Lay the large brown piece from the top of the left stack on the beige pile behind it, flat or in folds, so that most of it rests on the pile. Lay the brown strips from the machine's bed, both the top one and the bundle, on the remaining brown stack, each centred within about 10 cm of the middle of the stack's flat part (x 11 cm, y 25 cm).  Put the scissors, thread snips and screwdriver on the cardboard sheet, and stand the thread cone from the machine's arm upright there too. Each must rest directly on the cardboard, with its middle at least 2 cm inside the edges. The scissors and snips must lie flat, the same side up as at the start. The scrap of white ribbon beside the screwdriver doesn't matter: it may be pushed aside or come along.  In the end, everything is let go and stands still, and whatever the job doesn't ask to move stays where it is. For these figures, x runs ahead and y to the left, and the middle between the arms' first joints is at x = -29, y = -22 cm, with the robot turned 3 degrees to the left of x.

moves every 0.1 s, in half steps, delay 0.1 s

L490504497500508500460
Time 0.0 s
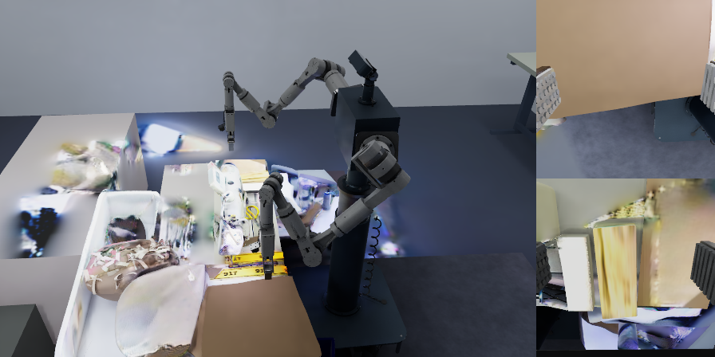C535 R454793740498600501487499599083e501764757 L498793535500600503490497599082e535772532

R496496498 L481508492500516500460
R496496498 L458516483498534500468
L438524475498552502488
L423530465498566502506e494464423
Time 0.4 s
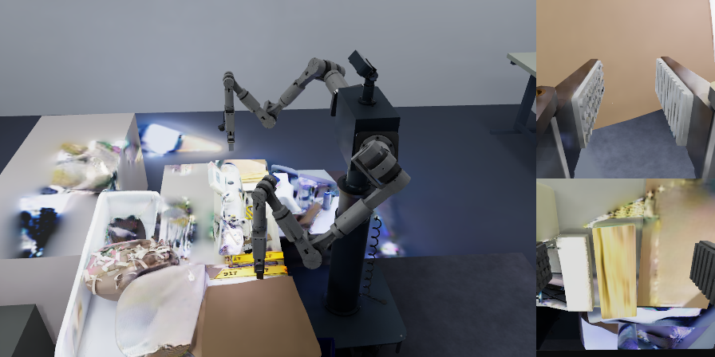C535 R454793740498600501487499599082e501764757 L489796533500600503517497598035e534769526

R498496498 L410536460496576502500
L410538458494578499500
L414538462496578500500
L419538465498578502500
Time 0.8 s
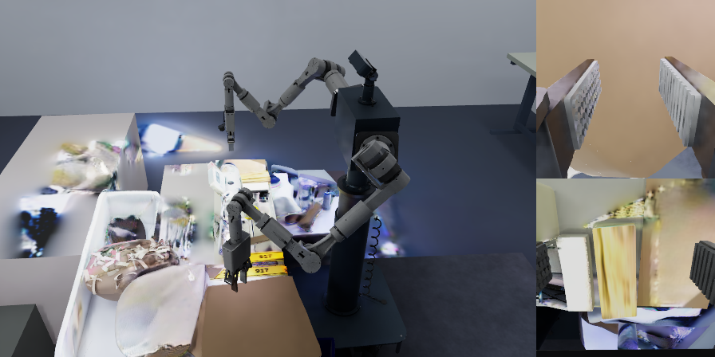C535 R454793740498600501487499599082e501764757 L470805526501600502570498571038e531760514

L425538466496578502500
L425550468496568502500
L421560469498558500500
L436570475498544500500
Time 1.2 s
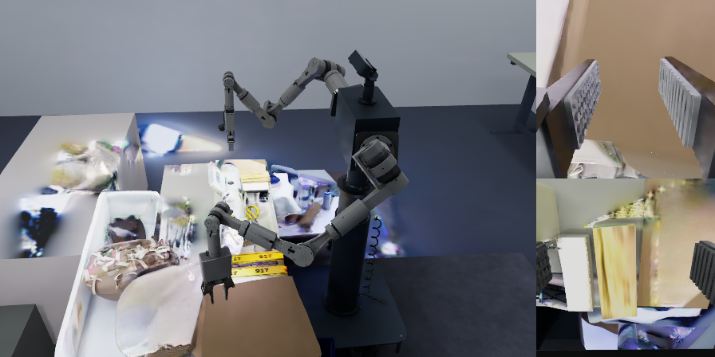C535 R454793740498600501487499599082e501764757 L454816519500600501597499524038e524752512

L448574480498532500500
L471558489498522500500
L484536496498514500500
L494518497500508500500
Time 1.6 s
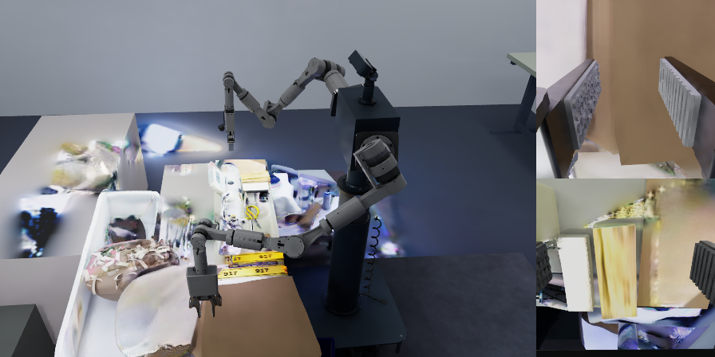C535 R454793740498600501487499599082e501764757 L447828516500600500600500507038e519749517

L498504498
hold
hold
hold
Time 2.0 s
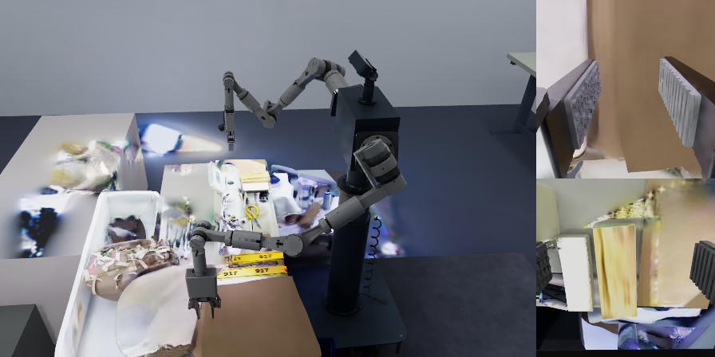C535 R454793740498600501487499599082e501764757 L446829517500600501600500505038e519749518

L498508498
L498518500
L500532500
L500542500
L502536500
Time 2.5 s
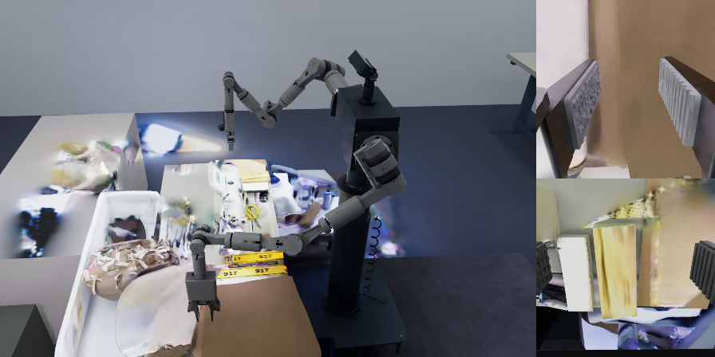C535 R454793740498600501487499599082e501764757 L445834516499600501600501506038e519749519

L502526500
L500520500
L500516500
L500508500
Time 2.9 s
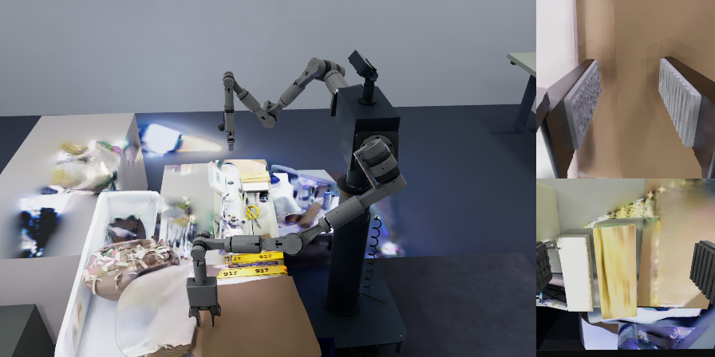C535 R454793740498600501487499599082e501764757 L446839516500600501600500506038e518750521

hold
hold
hold
L500500500500500500461
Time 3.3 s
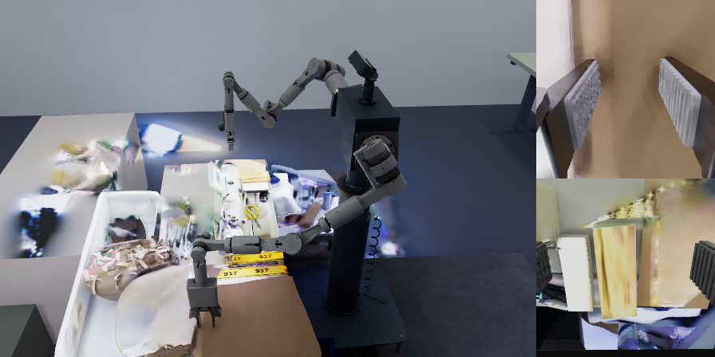C535 R454793740498600501487499599082e501764757 L446840516500600501600500506038e518750521

L500500500500500500461
L500500500500500500473
L500500500500500500492
L500500500500498500492
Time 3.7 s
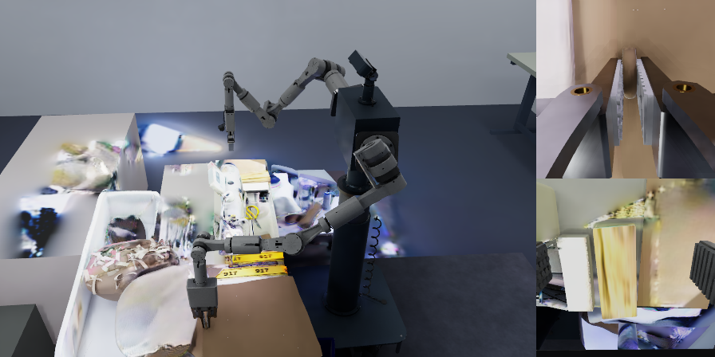C535 R454793740498600501487499599082e501764757 L446840516500600501600500506008e518750521

L500500500500500500492
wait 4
L500486500
L500472500
L496448500500498504492
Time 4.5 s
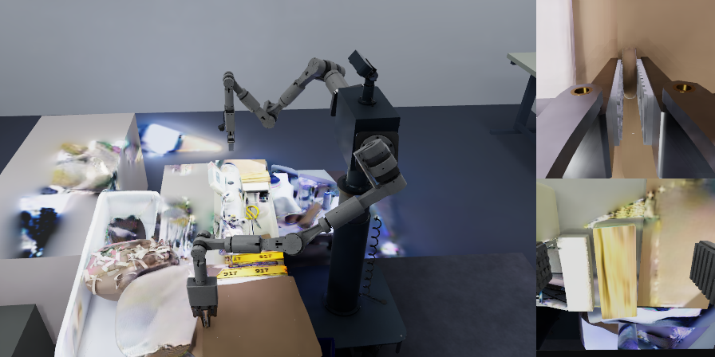C535 R454793740498600501487499599082e501764757 L446837517500600500600500505008e519750520

L494430497499498508492
L486426498499500510492
L480428500499500510492
L456422501499500526492
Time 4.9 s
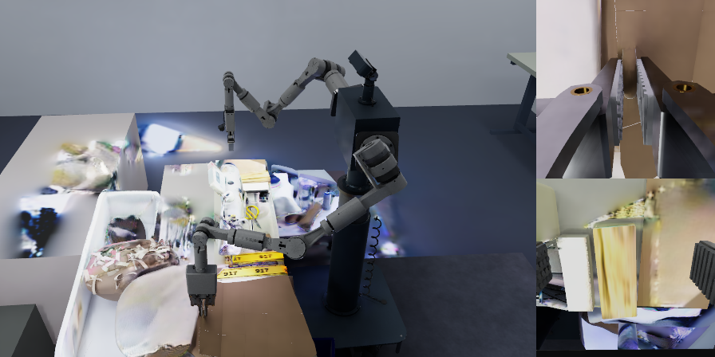C535 R454793740498600501487499599082e501764757 L444822517494600500600506506008e522750514

L436414501497500542492
L427418502497500546492
L423422506497502544492
L416424511498502540492
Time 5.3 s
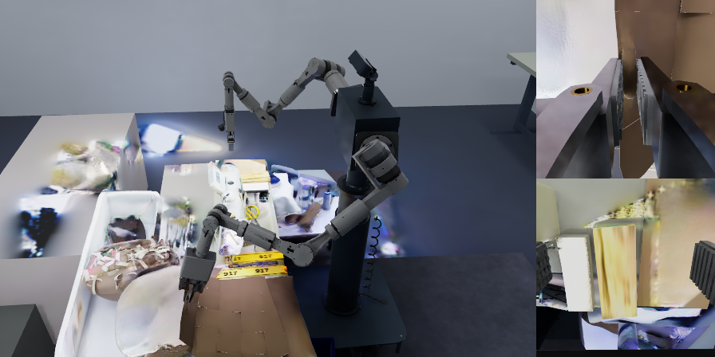C535 R454793740498600501487499599082e501764757 L427804518462593498592538505008e526751509

L412426514498500536492
L409426518498500536492
L407426520498500536492
L407430524498500534492
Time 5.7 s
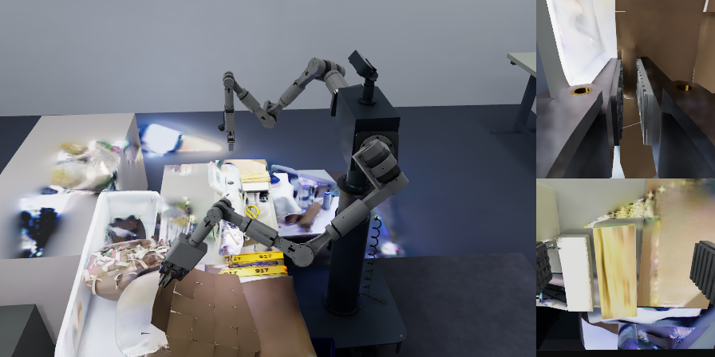C535 R454793740498600501487499599082e501764757 L408788520438578496578562505008e525751511

L407430526498500534492
L406434530498500532492
L406436534499500530492
L405438542499500530492
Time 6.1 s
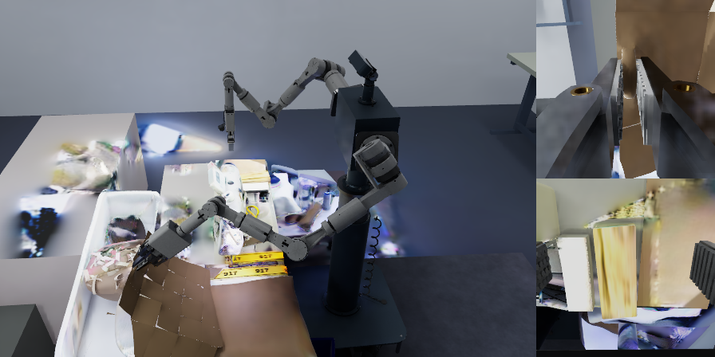C535 R454793740498600501487499599082e501764757 L388774526421561495561579504008e520750517

L406440546499500530492
L421466542497500528492
L433490539497500526492
L460540530500502502492
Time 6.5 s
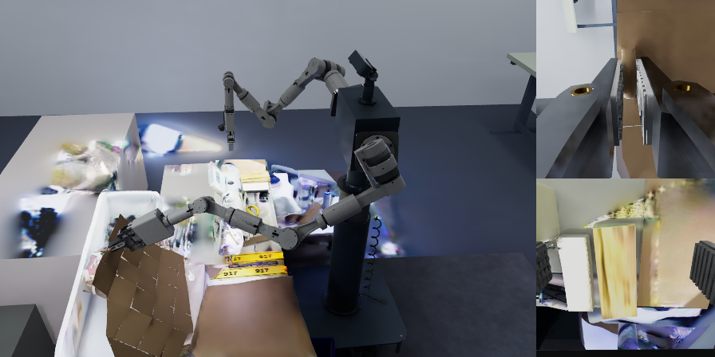C535 R454793740498600501487499599082e501764757 L370765534409542494542591503008e514748527

L481574522502502482492
L496584516502500480492
L509594511500500482492
L517598508500500482492
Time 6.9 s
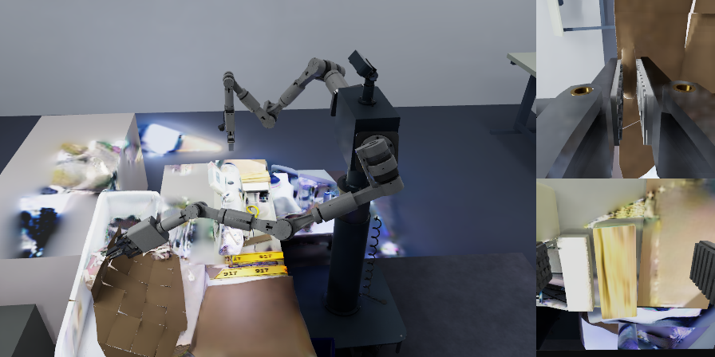C535 R454793740498600501487499599082e501764757 L368783538416554495554584503008e511746534

L519598508502500482492
L523588507502500482492
L527578507502500484492
L534572504502500484492
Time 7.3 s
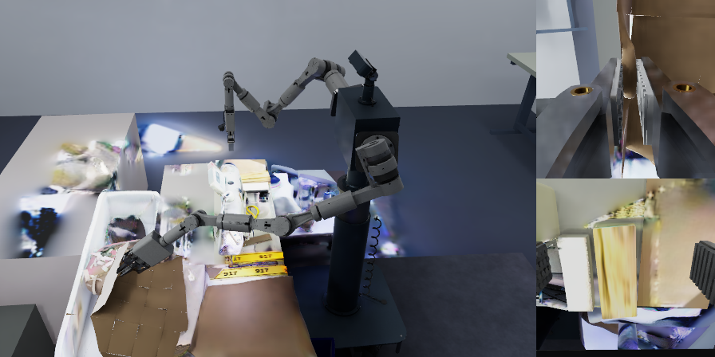C535 R454793740498600501487499599082e501764757 L374803539423564496564577504008e511747538

L540572504500500482492
L542560503500500486492
L544548503501500490492
L546544501501500492492
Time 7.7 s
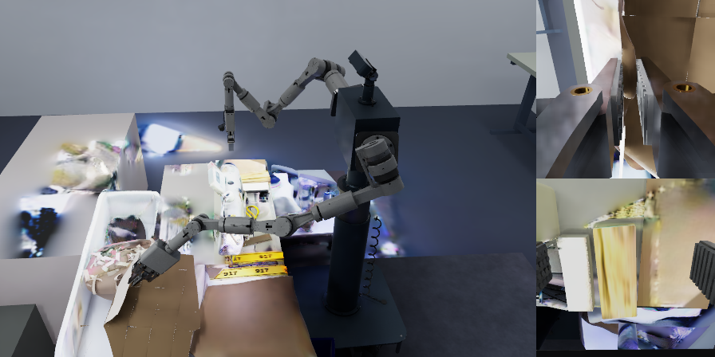C535 R454793740498600501487499599082e501764757 L382815540430572496572570504008e513751539

L546540501501500494492
L540530500
L532524500500498496492
L518512500
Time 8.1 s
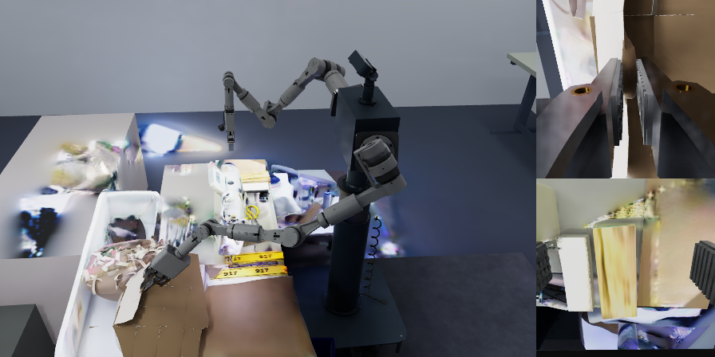C535 R454793740498600501487499599082e501764757 L390822541433574496574567505008e518756536

L504504500
hold
hold
hold
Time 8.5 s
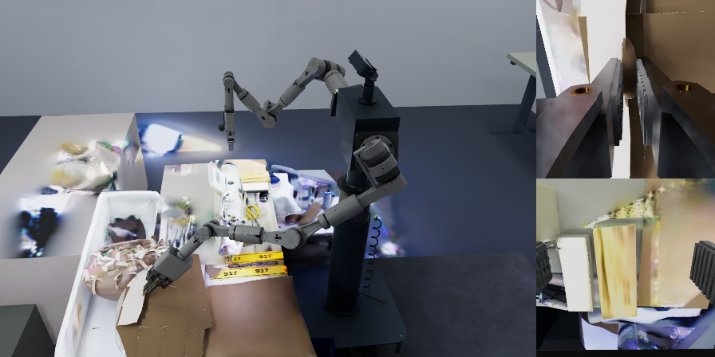C535 R454793740498600501487499599082e501764757 L391823541434575496575566505008e519757535

hold
L500500500500500500540
L500500500500500500540
L500500500500500500540
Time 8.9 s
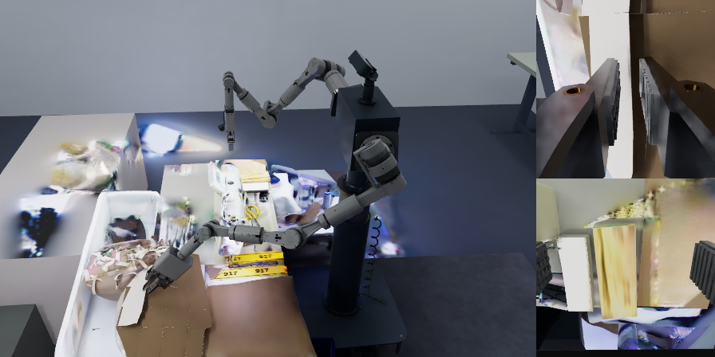C535 R454793740498600501487499599082e501764757 L391823541434575496575566505033e519757535

L500500500500500500526
L500498500500500500512
L500500500500500500506
hold
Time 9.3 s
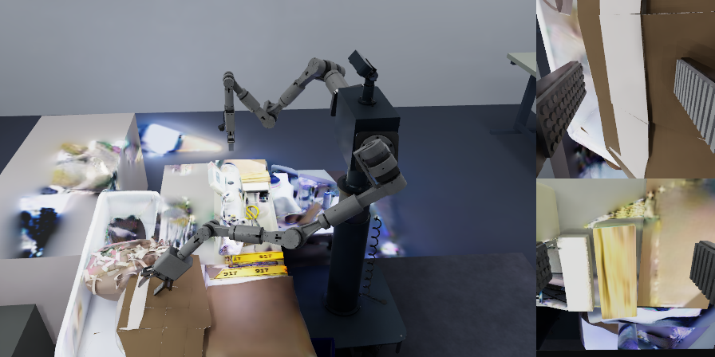C535 R454793740498600501487499599082e501764757 L391822541434575496575566505058e519757535

hold
hold
hold
hold
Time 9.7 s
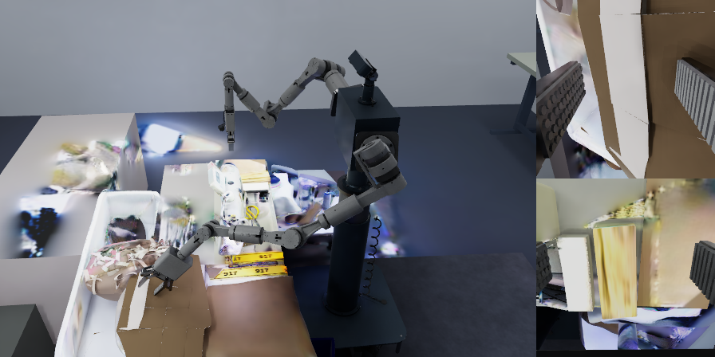C535 R454793740498600501487499599082e501764757 L391823541434575496575566505058e519757535

L509490495
L517480492500500496500
L536460482501500490500
L553444476500500486500
L572444468506490483500
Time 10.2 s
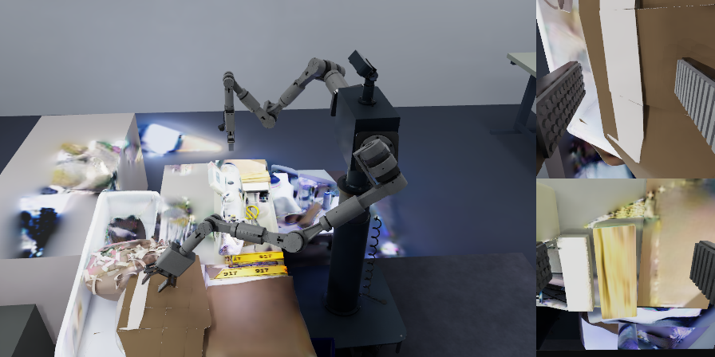C535 R454793740498600501487499599082e501764757 L399814538439579496579561505058e521758529

L588452467512478479500
L600472467519460478500
L610490470523448476500
L618500471525446475500
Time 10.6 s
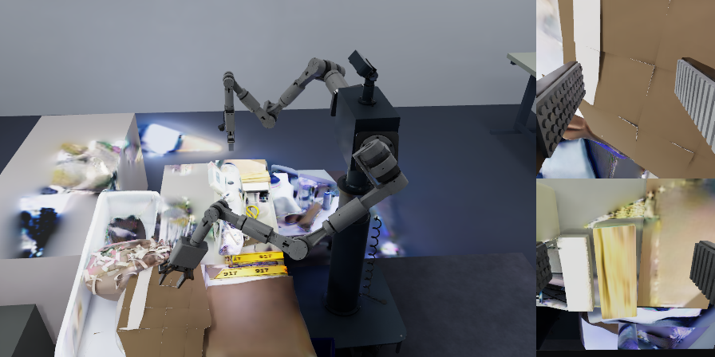C535 R454793740498600501487499599082e501764757 L421808531456589492583544535058e525759523

L618502471525446477500
L617506477525444477500
L617508483525444475500
L611508496525446475500
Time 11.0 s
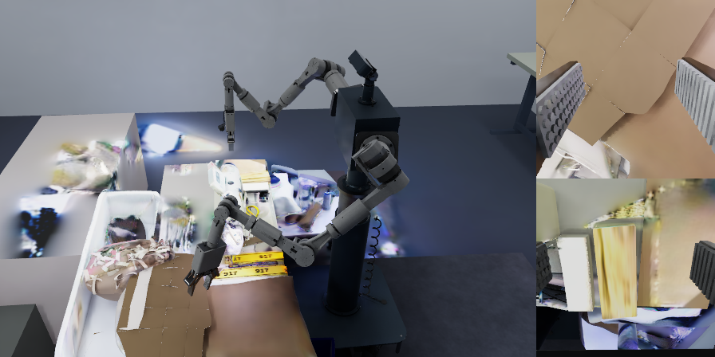C535 R454793740498600501487499599082e501764757 L446809526476597495565519574058e530763522

L606510508525446477500
L607512530518450484500
L612516545511454489500
L607520568507458495500
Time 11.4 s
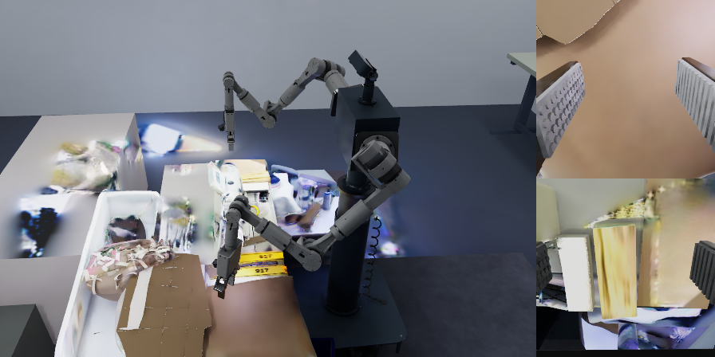C535 R454793740498600501487499599082e501764757 L466811529489599502537502593058e536769525

L601522584502462498500
L595524603502466498500
L586524610502468498500
L578522615500466498500
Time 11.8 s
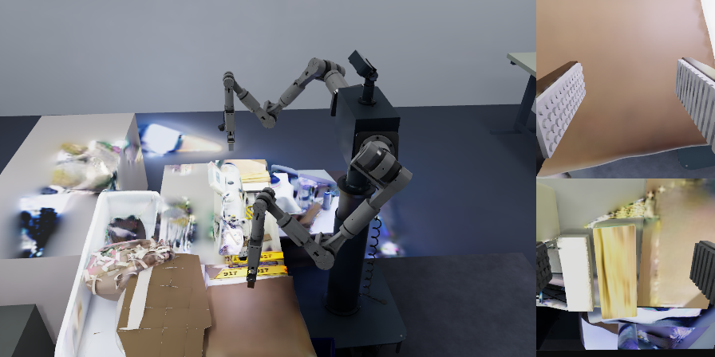C535 R454793740498600501487499599082e501764757 L487815547490600501508500600058e548781540

L573522619500464498500e554524574
L558520627502470498500e543514565
L546518628500476498500
L523514635500484500500
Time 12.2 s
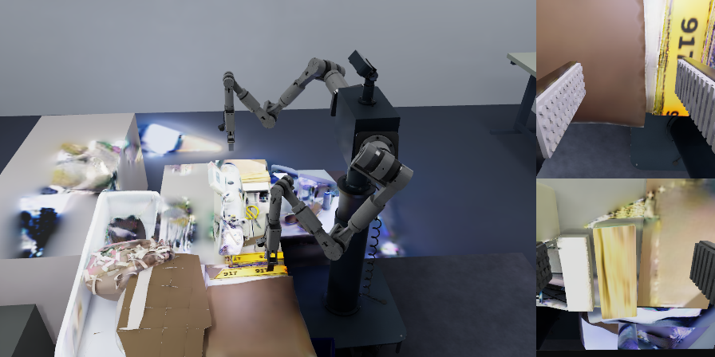C535 R454793740498600501487499599082e501764757 L502820575492600498479501598058e557785556

L505512637500490500500e468486519
L484512629498492500500e438474511
L470510627498492502500
L460514624500494502500
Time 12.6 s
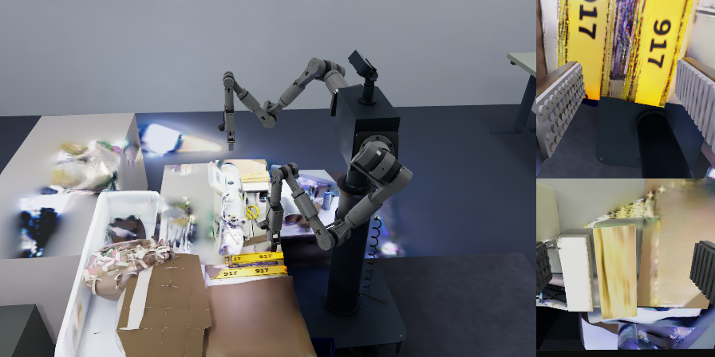C535 R454793740498600501487499599082e501764757 L500823604492600497470501595058e549780565

L454520624500496500500e410444530
L455520602e415442527
L455518580498498502500
L468514553
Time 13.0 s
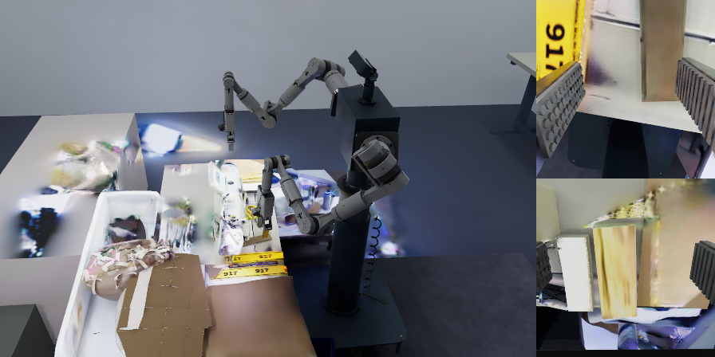C535 R454793740498600501487499599082e501764757 L492827625493600498468500595058e536772570

L480508532e465468510
L490502515e476480499
L494498501
hold
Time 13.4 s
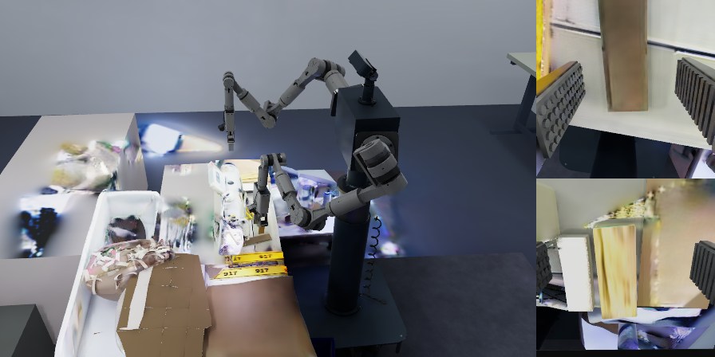C535 R454793740498600501487499599082e501764757 L489829632492600497468500595058e529766573

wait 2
L498512498
L496524498
L496542496500498500500
L497554494e487494476
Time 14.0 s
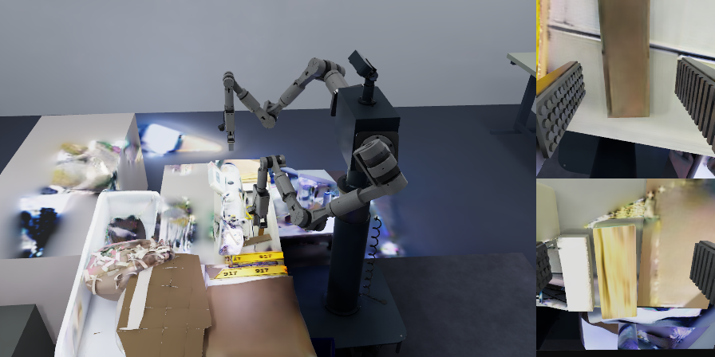C535 R454793740498600501487499599082e501764757 L488833631492600498467500594058e529767571

L499548494e479488475
L491536489
L496526498
L500520498
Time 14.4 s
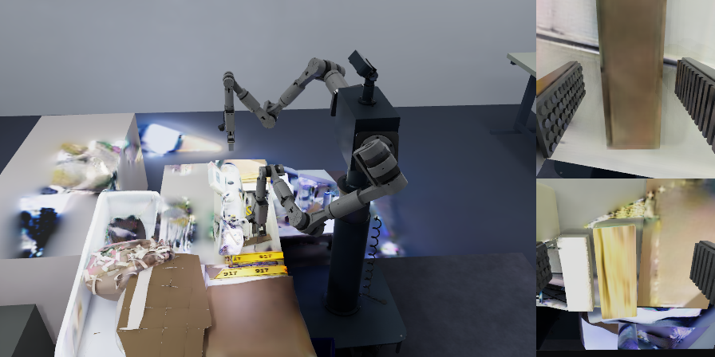C535 R454793740498600501487499599082e501764757 L487842630492600497466500594058e528766568

L500510500e483486490
Le481484490
L494498497
hold
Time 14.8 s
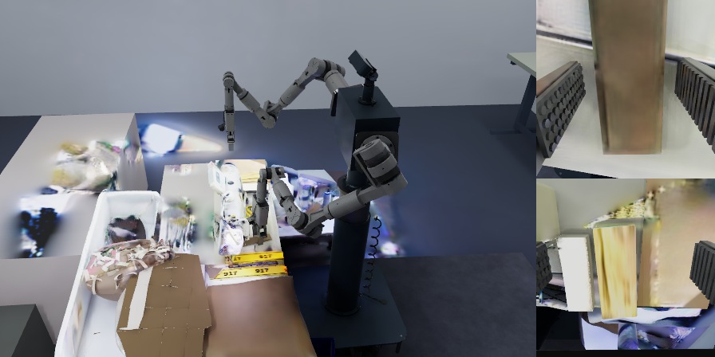C535 R454793740498600501487499599082e501764757 L488843630492600497467500594058e526765568

hold
hold
hold
hold
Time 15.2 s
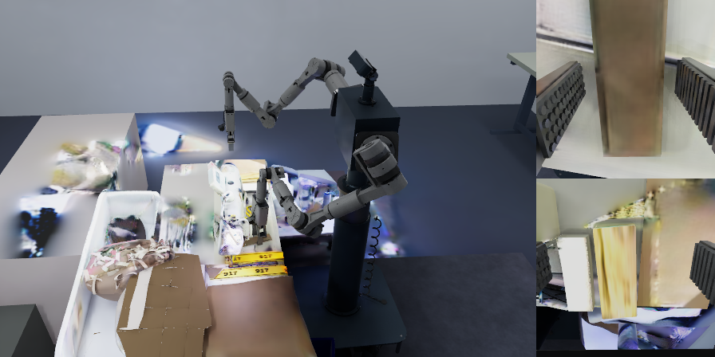C535 R454793740498600501487499599082e501764757 L487843630492600497466500594058e526765568

hold
L500500500500500500478
L500500500500500500478
L500500500500500500485
L500500498500500500494
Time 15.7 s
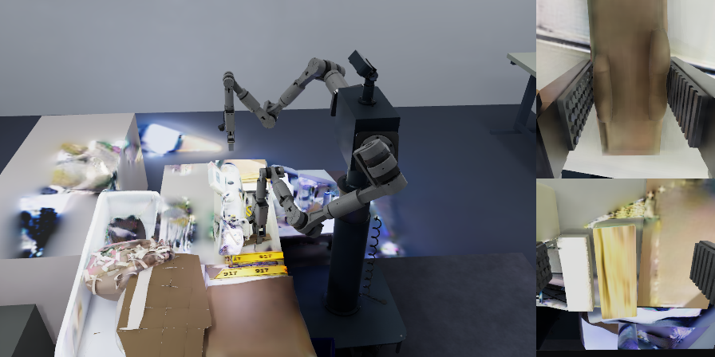C535 R454793740498600501487499599082e501764757 L487843631492600497466500594042e526765568

L500500500500500500494
L500500500498500500494
L502500500500500500504
hold
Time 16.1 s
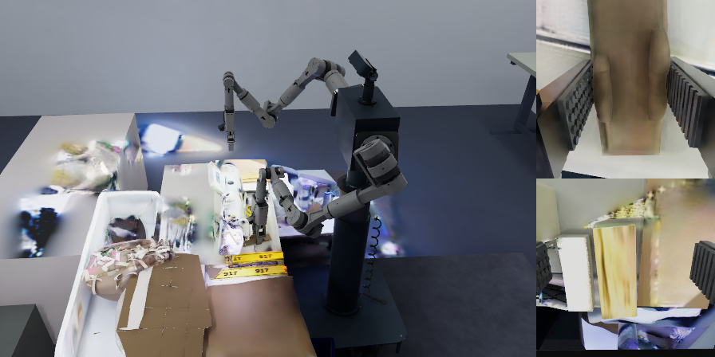C535 R454793740498600501487499599082e501764757 L487843630492600497466500594042e526765568

L506488501
L512476503
L532452506
L546430505e475480485
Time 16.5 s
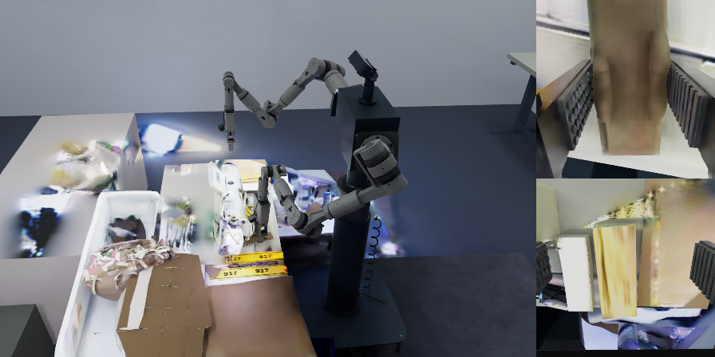C535 R454793740498600501487499599082e501764757 L491838630492600496466501594042e525764566

L562414487502498496500e471478469
L567402461501498494500
L564416433503496492500
L556434410505496492500
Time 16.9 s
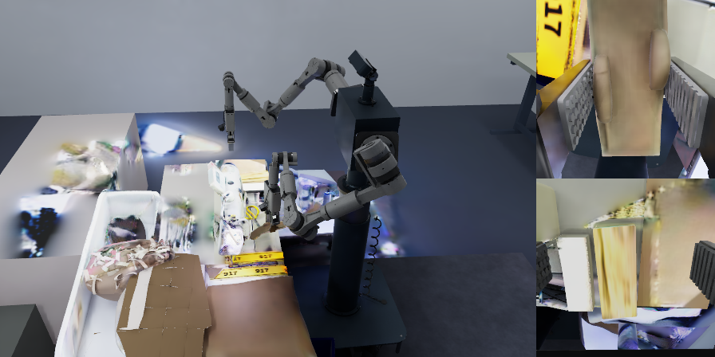C535 R454793740498600501487499599082e501764757 L505819623497600498465501594042e523763557

L537458383505494492500
L520474373505496494500e519508383
L503490362e528504378
L489500360
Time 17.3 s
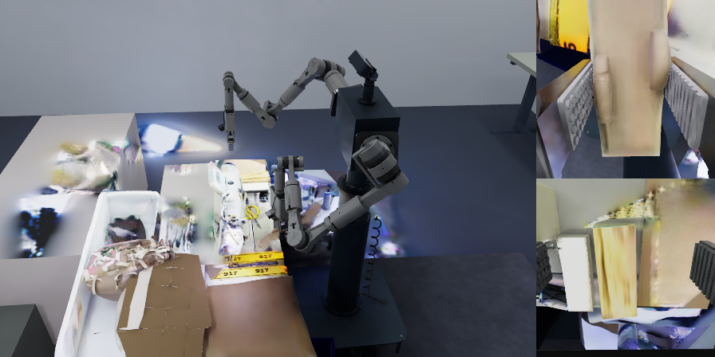C535 R454793740498600501487499599082e501764757 L510812597501600501463500593042e527764536

L479510363
L473516364
L467526364498498502500e563496402
L460532367496500504500e568496415
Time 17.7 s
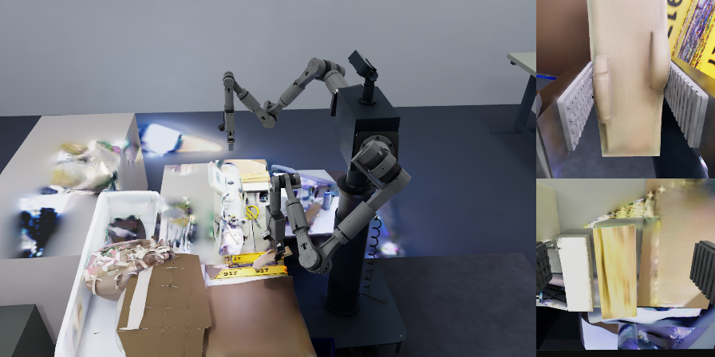C535 R454793740498600501487499599082e501764757 L503815568499600500463500593042e537763513

L462544373495502506500
L459550377497502508500
L466562388495502506500
L473570400495502506500
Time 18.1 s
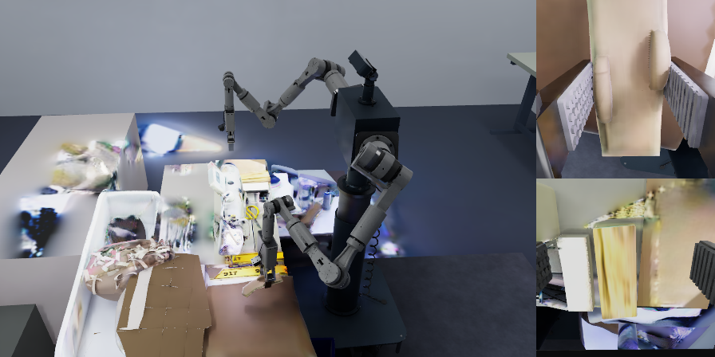C535 R454793740498600501487499599082e501764757 L494826544494600498465500594042e550761498

L489566434498502504500e552510482
L505560458498502502500e545518495
L512544483
L513528493
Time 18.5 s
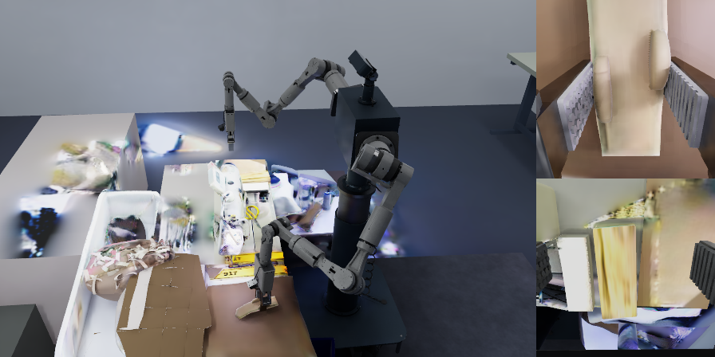C535 R454793740498600501487499599082e501764757 L493838534492600497467500594042e558761494

L506514499
L502504498
hold
hold
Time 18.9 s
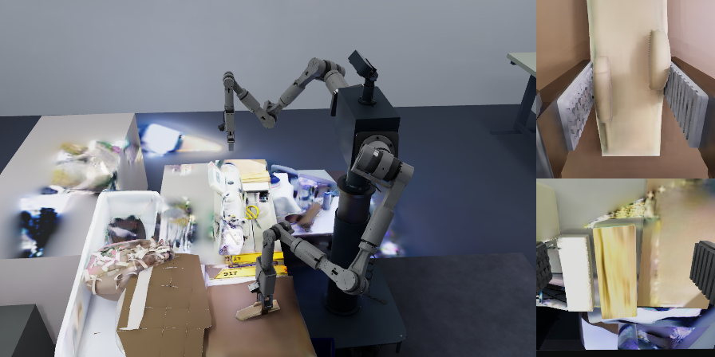C535 R454793740498600501487499599082e501764757 L494839534492600497467500594042e559762494

L500500500500500500519
L502500500500500500519
L500500500500500500516
L500500500500500500505
